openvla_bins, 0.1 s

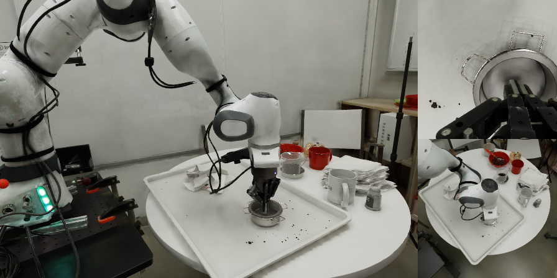R 166 208 779, 6 95 30, 78 -24 57, 2. Camera 485, -7 -95 -29

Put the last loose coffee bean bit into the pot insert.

128 128 128 128 128 128 1
